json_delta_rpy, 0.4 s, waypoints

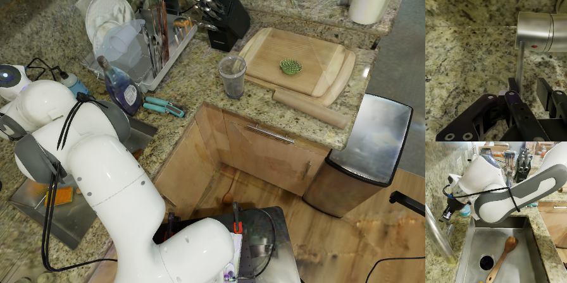R 665 615 297, 39 55 -74, -82 57 -1, 30. Camera -30 -154 983, 49 7 -87, -12 -98 -15

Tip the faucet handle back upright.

{"arm": {"position": {"x": -7.8, "y": 4.2, "z": -3.5}, "rotation": {"roll": 0.2, "pitch": 0.8, "yaw": -0.3}}}
